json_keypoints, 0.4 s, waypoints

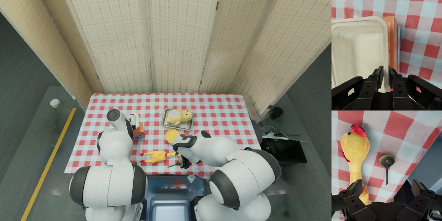R 270 -63 72, -16 39 -91, -93 -37 0, 85. L 440 299 181, 27 4 -96, -94 -21 -27, 9. Camera -83 10 1198, 56 2 -83, 4 -100 0
{"right": {"points": [288.4, -110.3, 180.4, 318.4, -43.7, 71.7, 221.0, -82.5, 71.6]}, "left": {"points": [408.1, 294.4, 296.4, 426.7, 295.8, 176.9, 454.0, 301.8, 184.8]}}

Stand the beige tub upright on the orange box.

{"right": {"points": [288.8, -109.5, 180.4, 318.7, -43.6, 71.2, 221.1, -82.4, 71.6]}, "left": {"points": [399.2, 293.0, 276.2, 420.1, 296.1, 157.7, 439.4, 300.3, 162.9]}}
